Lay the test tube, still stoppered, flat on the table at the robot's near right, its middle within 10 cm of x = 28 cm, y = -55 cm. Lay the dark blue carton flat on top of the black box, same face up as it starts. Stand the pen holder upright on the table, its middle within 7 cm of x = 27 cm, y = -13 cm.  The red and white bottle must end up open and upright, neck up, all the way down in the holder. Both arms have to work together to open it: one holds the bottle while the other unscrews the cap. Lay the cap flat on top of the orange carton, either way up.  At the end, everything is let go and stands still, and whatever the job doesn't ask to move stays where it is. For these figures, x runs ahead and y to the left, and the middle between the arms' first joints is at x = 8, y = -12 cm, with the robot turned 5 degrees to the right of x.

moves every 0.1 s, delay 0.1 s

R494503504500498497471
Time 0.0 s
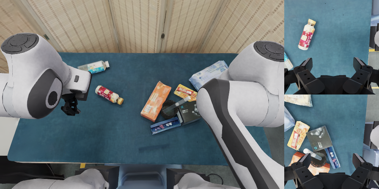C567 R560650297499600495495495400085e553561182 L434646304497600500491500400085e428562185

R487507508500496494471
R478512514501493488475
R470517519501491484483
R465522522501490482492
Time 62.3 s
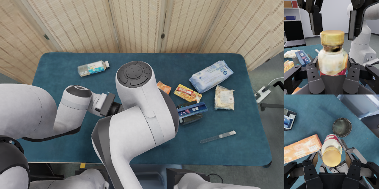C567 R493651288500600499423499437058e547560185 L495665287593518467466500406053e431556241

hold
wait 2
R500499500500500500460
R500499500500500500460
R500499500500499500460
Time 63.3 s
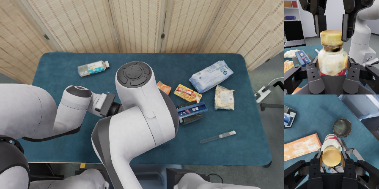C567 R493651288500600499441499419037e549560186 L495665287593517467466500406053e431556241

R500499501500426500490
R500499501500422500490
R500500500500420500490
R499500500500419499490 L500501502
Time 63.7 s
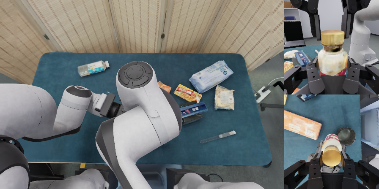C567 R493651289500600500515500401037e555558189 L495665287593517466466500406053e431556241

R499500499500419499490 L500501502
R500500499500419499490 L500501502
R500501499499419499490 L500501502
R500500498499435499490
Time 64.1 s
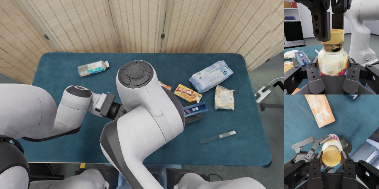C567 R492650289499600501577501436037e559557193 L495665287593518467466500406053e431556241

R500500498499450498490
R501497497499461498490
R501493497499466498490
R501487497499468498490
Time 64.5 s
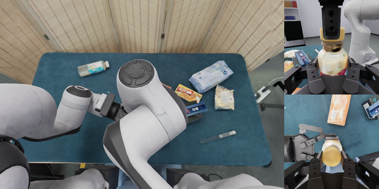C567 R492649289499600501597501477037e563557195 L495665287593518467466500406053e431556241

R501481497499469498490
R502476497499470498490
R502473497499470498490
R504478498499479498490
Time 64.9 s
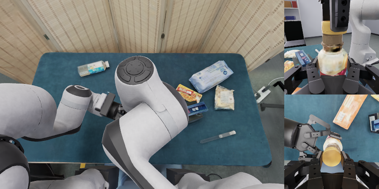C567 R490645289498600501600502507037e565557196 L495665288593518467466501406053e431556241

R507485500500487497490 L500501498
R508490502500494497490 L500501497
R509494502500496497490 L500501497
R508494502500498497490 L500501497
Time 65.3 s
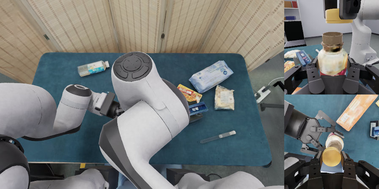C567 R490643288498600501599502516037e566557196 L495665288593518467466501406053e431556241

R508494502500498497490 L500501497
R506494502 L500501497
R504496501 L500501497
R502498500 L500501498
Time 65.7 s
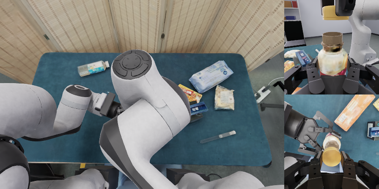C567 R491642289501600500598499518037e566557196 L495665288593518467466500406053e431556241

hold
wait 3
R505500507 L500499495501501500490
R509500515 L500499489501503500490
R515500527 L499499480501505500490
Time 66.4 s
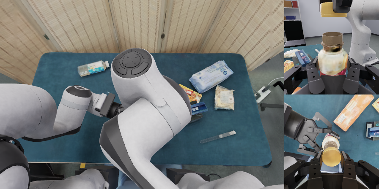C567 R493641290501600501598499518037e567557197 L495666287593518467467499406053e431556241

R520500537 L499499472501508500490
R522502544 L498498466501510500490
R522504548 L497497463501511500490
R521508550 L497498462501512499490
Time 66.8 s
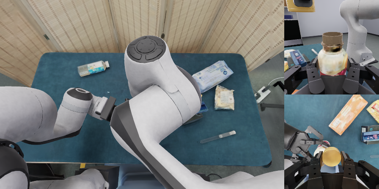C567 R501640300501600500598499518037e565556200 L495667280591519462461499408053e431555239

R519511551 L496499462501512499490
R518518549 L497506467501511498490
R517523548 L497512472501509498490
R515532543 L497519479501508498490
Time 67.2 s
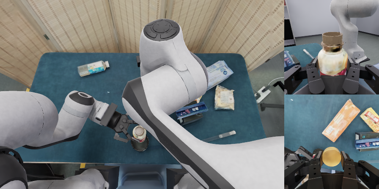C567 R507643310501600500598499518037e562554206 L495668273588519457456500410053e432555239

R513537539 L497526486500506499490
R510544532 L498531491500505499490
R507548527 L498533494500505499490
R505551520 L499532496500505499490
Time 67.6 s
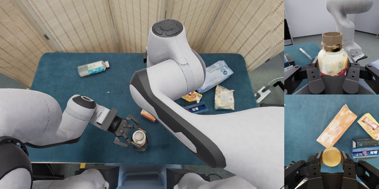C567 R510654319501600500598499518037e558554215 L494675270587519455455500411053e432556244

R504553514 L500531498500505499490
R503554511 L501528500500505499490
R503554509 L501526501500504498490
R503554508 L501524501500504498490
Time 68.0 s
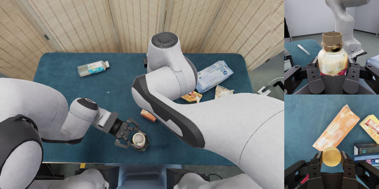C567 R511668321502600500598498518037e554554223 L494682269587519455454500411053e432559252

R503555508 L502522501500504498490
R503555507 L502520500500504498490
R503555507 L502518500500504499490
R503541506 L502513500500503499490
